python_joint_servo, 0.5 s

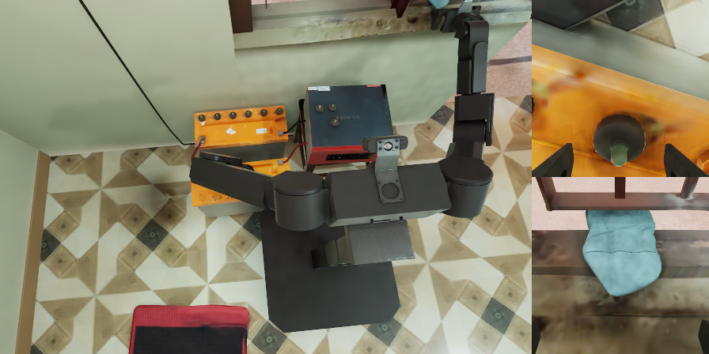R joints -47 35 11 -76 -37 -1 57, 647 -401 938, 89 0 -47, 0 -100 1, 99. L joints 39 -43 -114 75 -47 -30 1, 214 328 407, 0 0 -100, -36 93 0, 56. Camera -165 293 1837, 29 -2 -96, -8 -100 0
right.servo_j([-0.821, 0.619, 0.196, -1.323, -0.639, -0.013, 0.994])
right.gripper.move(0.099)
left.servo_j([0.673, -0.759, -1.982, 1.314, -0.827, -0.528, 0.017])
left.gripper.move(0.056)

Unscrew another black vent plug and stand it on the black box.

right.gripper.move(0.100)
left.servo_j([0.649, -0.735, -1.979, 1.261, -0.823, -0.500, 0.016])
left.gripper.move(0.058)
